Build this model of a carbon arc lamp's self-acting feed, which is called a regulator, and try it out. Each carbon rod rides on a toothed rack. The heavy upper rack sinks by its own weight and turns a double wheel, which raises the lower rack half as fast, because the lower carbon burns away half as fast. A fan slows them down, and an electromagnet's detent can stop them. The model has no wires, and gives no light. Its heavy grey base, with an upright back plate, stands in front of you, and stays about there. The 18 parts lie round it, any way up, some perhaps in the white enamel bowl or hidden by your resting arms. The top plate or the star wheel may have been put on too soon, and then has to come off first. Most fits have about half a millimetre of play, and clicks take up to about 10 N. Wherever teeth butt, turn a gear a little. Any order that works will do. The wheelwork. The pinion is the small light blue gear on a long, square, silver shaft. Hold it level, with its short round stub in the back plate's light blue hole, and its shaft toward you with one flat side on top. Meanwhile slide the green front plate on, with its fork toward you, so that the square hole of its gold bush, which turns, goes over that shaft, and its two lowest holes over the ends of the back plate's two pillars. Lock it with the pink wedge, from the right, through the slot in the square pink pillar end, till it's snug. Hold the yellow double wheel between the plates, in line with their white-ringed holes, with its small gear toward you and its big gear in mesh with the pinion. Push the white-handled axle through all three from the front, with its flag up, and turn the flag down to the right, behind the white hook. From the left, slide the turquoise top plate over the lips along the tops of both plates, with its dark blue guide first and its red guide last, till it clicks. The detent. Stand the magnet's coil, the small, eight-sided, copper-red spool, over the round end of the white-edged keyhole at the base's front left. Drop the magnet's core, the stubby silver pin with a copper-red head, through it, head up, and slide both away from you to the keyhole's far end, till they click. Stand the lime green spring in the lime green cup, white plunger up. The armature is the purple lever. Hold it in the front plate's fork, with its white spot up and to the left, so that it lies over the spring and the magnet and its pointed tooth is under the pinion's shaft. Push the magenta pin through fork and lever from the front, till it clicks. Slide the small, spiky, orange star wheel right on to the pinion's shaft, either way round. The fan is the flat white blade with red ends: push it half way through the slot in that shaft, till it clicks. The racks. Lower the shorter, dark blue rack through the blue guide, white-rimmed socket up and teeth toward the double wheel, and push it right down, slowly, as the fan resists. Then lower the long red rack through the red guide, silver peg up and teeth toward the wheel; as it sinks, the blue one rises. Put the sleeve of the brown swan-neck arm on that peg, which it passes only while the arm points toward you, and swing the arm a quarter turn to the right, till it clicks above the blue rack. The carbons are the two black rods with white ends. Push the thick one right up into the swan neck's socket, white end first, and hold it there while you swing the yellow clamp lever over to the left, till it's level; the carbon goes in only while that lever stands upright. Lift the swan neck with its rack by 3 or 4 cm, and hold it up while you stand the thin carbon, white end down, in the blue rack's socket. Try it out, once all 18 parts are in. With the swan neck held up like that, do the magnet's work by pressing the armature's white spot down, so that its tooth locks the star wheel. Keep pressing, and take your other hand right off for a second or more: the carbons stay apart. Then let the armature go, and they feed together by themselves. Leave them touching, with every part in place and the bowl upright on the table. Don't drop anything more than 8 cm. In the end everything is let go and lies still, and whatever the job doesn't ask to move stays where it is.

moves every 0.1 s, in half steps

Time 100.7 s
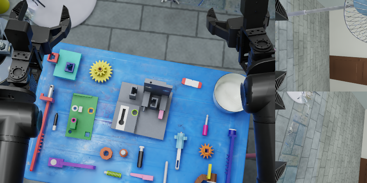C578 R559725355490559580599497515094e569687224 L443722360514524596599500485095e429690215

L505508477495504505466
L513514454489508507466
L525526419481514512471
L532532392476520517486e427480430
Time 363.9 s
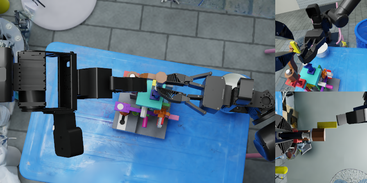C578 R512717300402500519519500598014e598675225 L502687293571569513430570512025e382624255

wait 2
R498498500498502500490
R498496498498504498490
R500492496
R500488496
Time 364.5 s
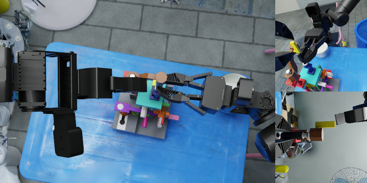C578 R512716300402501520520500598014e600674224 L502687293571569513430570512025e382624255

R500486498
R500486500
R500484500
R500484500
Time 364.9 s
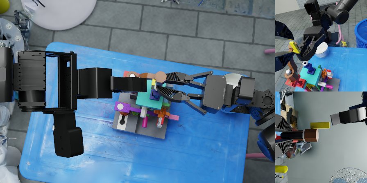C578 R511713300402502520520500598014e602672223 L502687293571569513430570512025e382624255

R500484500
R500486500
R500484500
R500488500
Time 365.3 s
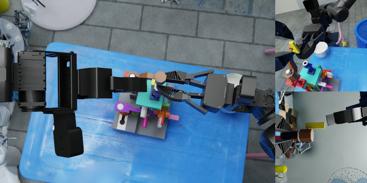C578 R511710300402502520520501598014e604671223 L502687293571569513430570512025e382624255

R500494500
R500496500
hold
hold
R500496502
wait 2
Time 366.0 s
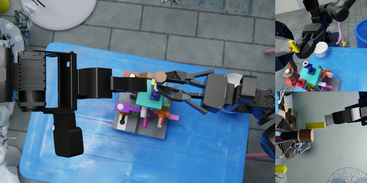C578 R511710300402501520520501598014e604671223 L502687293571569513430570512025e383624255

hold
hold
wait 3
L515512504500502500500
L529526509500504498500
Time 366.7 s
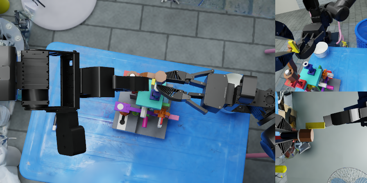C578 R511710300402501520520501598014e604671223 L504689294571569513430570513025e384625257

L535532506
L531534504
L508520503
L486510504
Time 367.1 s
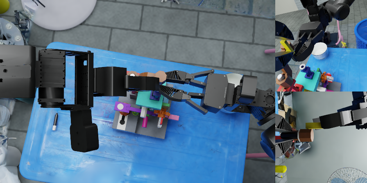C578 R511710300402501520520501598014e604671223 L508693295572568512431571513025e388627260

L475506507
L471508507
L471514507
L472518505
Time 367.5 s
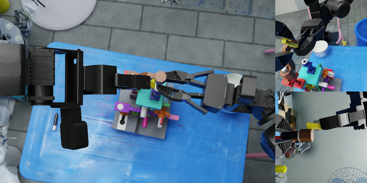C578 R511710300402502520520501598014e604671223 L504695296572568512431571514025e386627258

L482512502
L486514502
L486516502
L484518502
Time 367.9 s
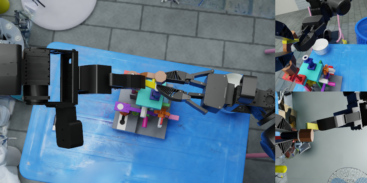C578 R511710300402502520520501598014e604671223 L502696297572568512431571514025e385627257

L488514499
L492514499
L492518499
L492520499
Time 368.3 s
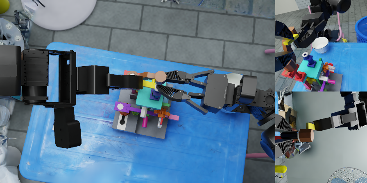C578 R511710300402502520520501598014e604671223 L500699297572568512431571514025e384628257

L494516499
L496510498
L496506498
L496506498
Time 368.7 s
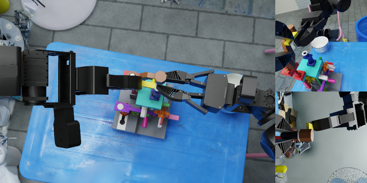C578 R511710300402502520520501598014e604670223 L500700297572568512431571513026e384628256

L496506498
L496504498
L498504498
L498504498
hold
R500492500 L481486496
R500484500 L465472494
R500480502 L449466494494494503500
R500484500 L443462493488488503500
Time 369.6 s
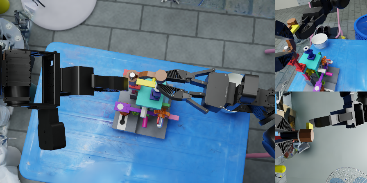C578 R511707300402501520520501598014e606669223 L491697296570571511428569508026e380625251

R500484500 L437492493471472509510
R500482500 L433524496455460515510
R500482500 L431544494450454518508
R500482500 L427550498452448520500
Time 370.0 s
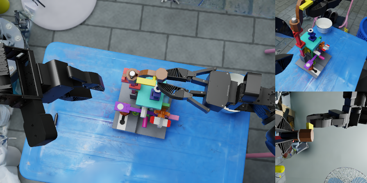C578 R512703300402501520520501598014e608667222 L476703295557582506425555464035e376624245

R500482500 L429550496454446521500
R500482500 L431548494456446523500
R498490500 L433548496458446523500
L436550499460444523500
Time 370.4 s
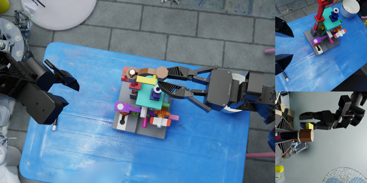C578 R512700300402501520520501598014e609666222 L460714294541591498442524422035e375625243

L437552515462442521500e510520513
L439554529462442521500e519526526
L441558549464440518500
L447560561466440518500
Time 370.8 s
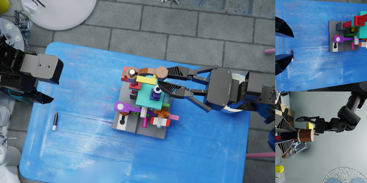C578 R511700300402501520520501598014e609666222 L448725299531594487475495403035e378629248

L448560569470440520500
L452560570472440519500
L463556549476436521500
L471552530480434522500
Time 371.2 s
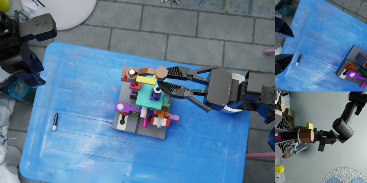C578 R511700300402501520520501598014e609666222 L436740311523595479528473408035e390637260

L491544495489434523500
L501538474495432527500
L518530446501432524500
L529526434507432521500e511608436
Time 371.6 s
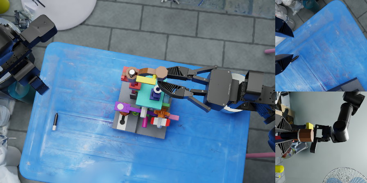C578 R511700300402501520520501598014e609666222 L435748306513598487571481433035e395647259

L527528420509424523500e511630404
L527530404511414525500e496618380
L514548400511408527500e484602365
L504562393509402529500e483594351
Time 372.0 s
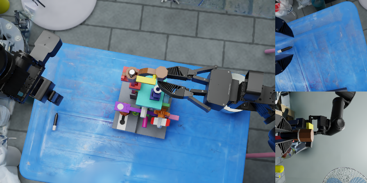C578 R511700300402501520520501598014e609666222 L442754299510600500590491456035e395660248

L489566403503418524500e490576376
L476566416494442519500e500556411
L483542444491472509500e503528455
L501508490498494500500
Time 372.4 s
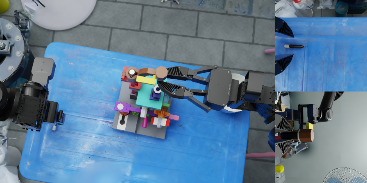C578 R511700300402501520520501598014e609666222 L440764287500600499599500485035e395669234

L503494510
L503494508
L503494506
L503494506
L503494506
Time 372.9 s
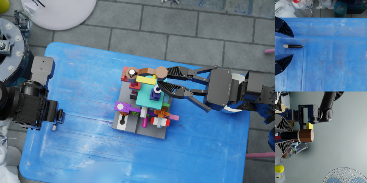C578 R511701300402501520520501598014e609666222 L440764287500600500599500485035e395669235

L500496504
hold
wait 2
L502514500
L502528502
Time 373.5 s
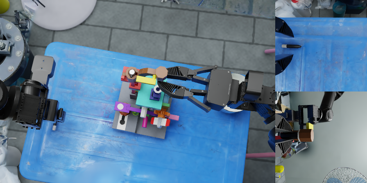C578 R511701300402501520520501598014e609666222 L440765288500600501599500485035e395669235

L502524498
L500520498
L500520500
L502520498
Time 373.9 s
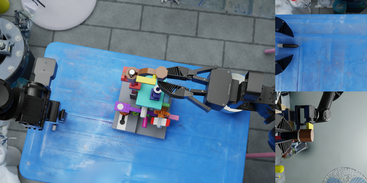C578 R511701300402501520520501598014e609666222 L441769288500600500599500485035e397670235

L502516500
L500516500
L500516500
L500516498
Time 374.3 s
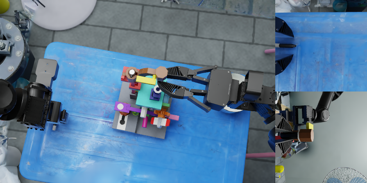C578 R511701300402501520520501598014e609666222 L441772288500600500599500485035e398671236

L500512498
L500508498500498500465
L500506500500498500465
L500504498500500500475
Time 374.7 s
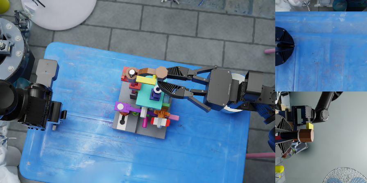C578 R511701300402501520520501598014e609666222 L441773288500600501599500486008e398671236

L500504496500500500493
L500504496500500500493
L500504496498500500493
L500504496
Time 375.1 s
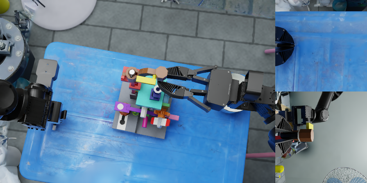C578 R511701300402501520520501598014e609666222 L441773289501600501599500485009e398671236

L500504496
L500504496
L500504496
L500480496
L502458496
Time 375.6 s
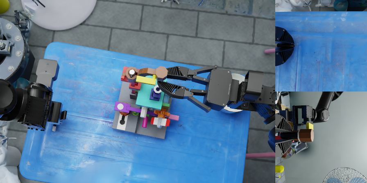C578 R511701300402501520520501598014e609666222 L441770288500600500599500486009e397670235

L523432493513508486493
L547418487525516475493
L569414472534524466493
L587414466542530461493
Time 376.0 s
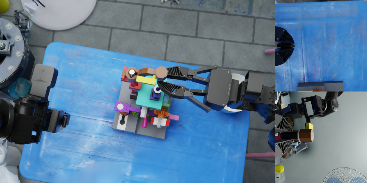C578 R511701300402501520520501598014e609666222 L452754286521596519595485471009e385663225

L588416462544530461493
L590418459544530461493
L589424468546528462493
L590430475546526462493
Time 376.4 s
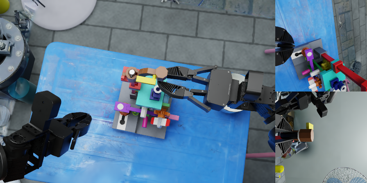C578 R511701300402501520520501598014e609666222 L468738283549577541582476448009e376653213

L589440486546524464493
L586448498548522466493
L584458512548518466493
L581464523550516466493e565584466
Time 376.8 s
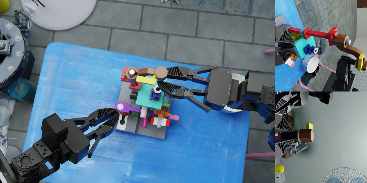C578 R511701300402501520520501598014e609666222 L490722285576536554562483424009e382661206

L580466529551512468493e584594474
L574470534549508470493
L562478535540506477493
L553486536528502483493
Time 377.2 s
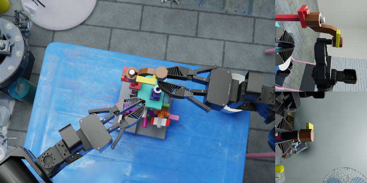C578 R511701300402501520520501598014e609666222 L505715291584502555555498416009e399678205

L541496540515500492493
L535506542
L527506539
L526502533
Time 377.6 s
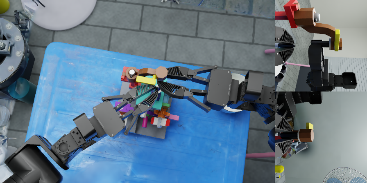C578 R511701300402501520520501598014e609666222 L512715298584498555555500416009e408683210

L514504518
L505502505
L500504500
hold
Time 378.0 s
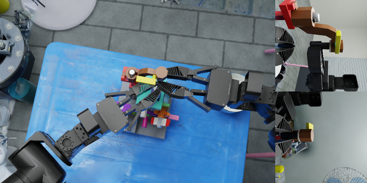C578 R511701300402501520520501598014e609666222 L513715300584498555555501416009e409684211

hold
L500504500498500500493
L498504500
L498506500
L498508500
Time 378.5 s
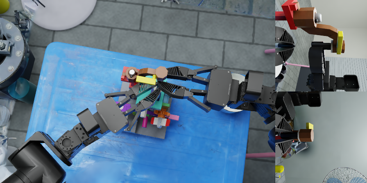C578 R511701300402501520520501598014e609666222 L513716300584498555555500416009e409684211

L500506500
L502504500
L500506500
L500506500
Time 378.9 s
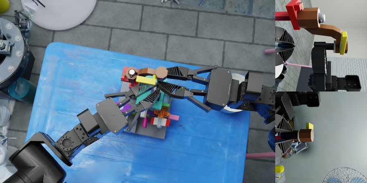C578 R511701300402501520520501598014e609666222 L513717300583498555555500416009e410684211

L500510502
L500514500
L500516500
L500514500
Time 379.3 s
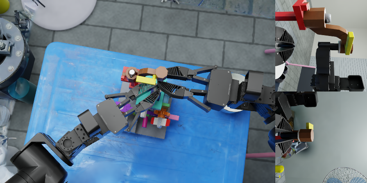C578 R511701300402501520520501598014e609666222 L513720300584498555555500416009e412685211

L500510500
L500504500
hold
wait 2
L502502500498502500514
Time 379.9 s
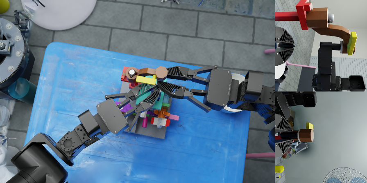C578 R511701300402501520520501598014e609666222 L513721300583498555555500416009e412685212

L502502500498502500514
L500500500500500500511
L498498500500500500505
L498500500
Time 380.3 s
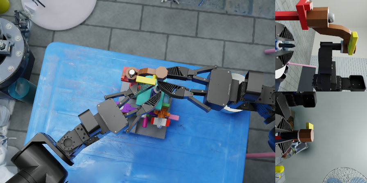C578 R511701300402501520520501598014e609666222 L513721300584499554554500416021e412685212

hold
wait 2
L487500491
L472500481
L439506463490500503500
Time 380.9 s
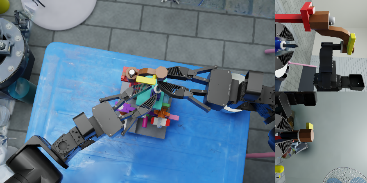C578 R511701300402501520520501598014e609666222 L510721298584499554554499416021e410684210

L418510449481500508500
L407524442462498519479
L407530442444498525479
L411524444441498527487
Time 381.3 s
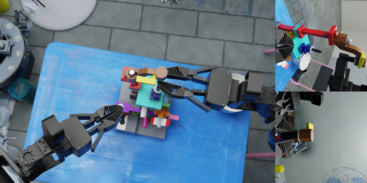C578 R511701300402501520520501598014e609666222 L491727288581525553557482420000e388669204

L416522449443494527500
L437524463443492527500
L455526477443490529500
L483520506447488530500
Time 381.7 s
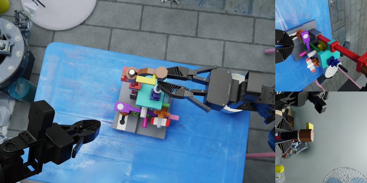C578 R511701300402501520520501598014e609666222 L475736278566566535571461441000e378655211

L501520528449488532500
L532514553451484532500
L545518571452482534500e626610612
L555518572455482531500e641584624
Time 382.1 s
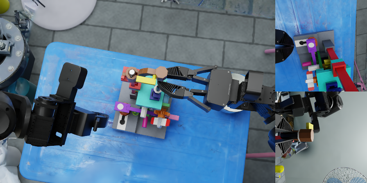C578 R511701300402501520520501598014e609666222 L481742285543590510586462467000e395670229

L551522571459480531500
L538534548471486524500
L528542531482492514500
L512544513491496509500
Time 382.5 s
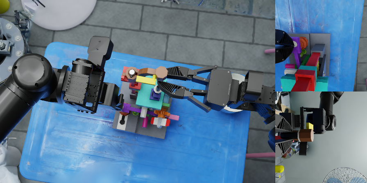C578 R511701300402501520520501598014e609666222 L488749293529596495594470481000e414676245

L507538505
L500522500
L500506498
hold
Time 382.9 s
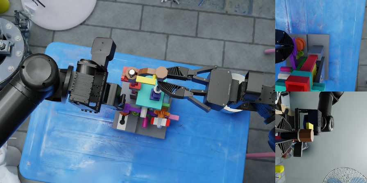C578 R511701300402501520520501598014e609666222 L488753294528596495594471481000e416676246

hold
L500508500
L500514502
L500512500
L498510500
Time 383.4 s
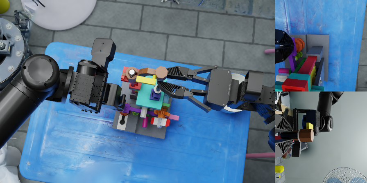C578 R511701300402501520520501598014e609666222 L489754294528596495594471481000e417676246

L498514500
L498512500
L498512500
L498514500
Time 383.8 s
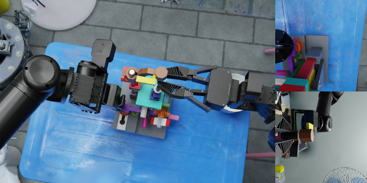C578 R511701300402501520520501598014e609666222 L488756294529596495594471481000e417676247

L498512500
L498508500
L496508498
L496508496
L496508496
L496508496
L496508496
L496508496
L496508496
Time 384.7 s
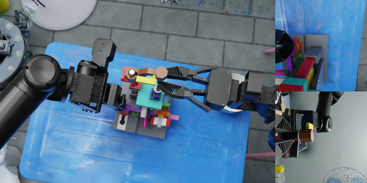C578 R511701300402501520520501598014e609666222 L489757294529595495594470481000e417676247

R500500500500500500530 L496508496
R500500500500500500530 L496508496
R500500500500500500525 L496508496
R500500500500500500510 L496508496
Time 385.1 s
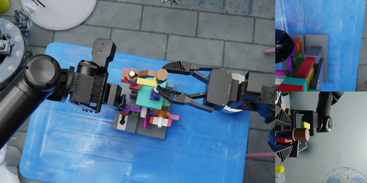C578 R511701300402501520520501598040e609666222 L489757294529595495594470481000e417676247

L496508496
L496508496
L496508496
L496508496
R522500495 L496508496
R541500493 L496508496
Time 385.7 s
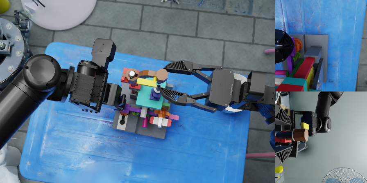C578 R514700299402501520520500598042e610665222 L489757294529595495594470481000e417676247

R555504492 L496508496
R553506490 L496508496
R547506490 L496508496
R537506492 L496508496
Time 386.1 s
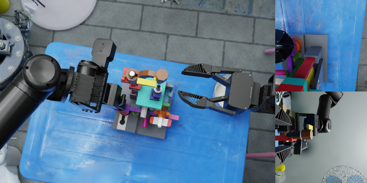C578 R523700298402501520520500598042e614662219 L489757294529595495594470481000e417676247

R529504493 L496508496
R520504496 L496508496
R518504496 L496508496
R518504496 L496508496
